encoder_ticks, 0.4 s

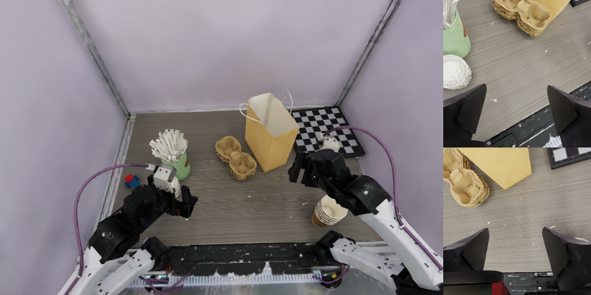R joints 34 51 64 -56 22 34, 219 -210 251, 77 7 -63, -7 -98 -20, 78. L joints -40 29 52 -50 -7 -17, 156 186 252, 75 -48 -46, -43 -88 21, 87. Camera -138 49 940, 56 1 -83, -2 -100 -3
2433,2627,2779,1407,2299,2436,78,1594,2378,2636,1481,1973,1855,87

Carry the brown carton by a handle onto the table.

2180,2872,3083,1371,2015,2084,51,1594,2378,2636,1481,1973,1855,87
